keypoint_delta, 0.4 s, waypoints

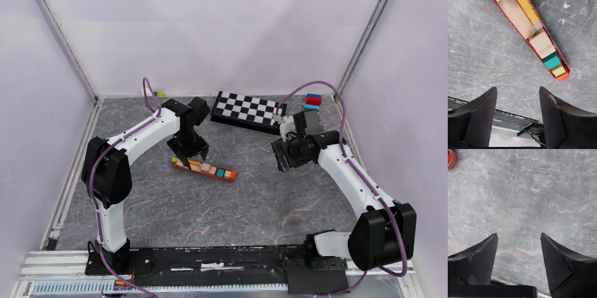R 211 754 467, -22 86 45, 89 -1 45, 58. L -96 780 489, -1 99 12, 79 -7 61, 52. Camera 906, 0 82 57, 100 0 0

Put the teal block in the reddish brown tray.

R500500500496500498504500502 L438480470512495510471490558
